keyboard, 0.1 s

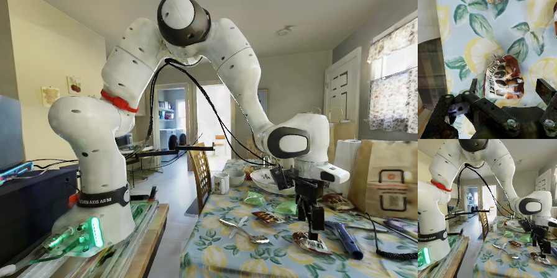R 286 321 469, -2 100 0, 21 1 98, 88. Camera 373, 0 8 100, 100 3 0

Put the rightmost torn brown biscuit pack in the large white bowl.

> f4
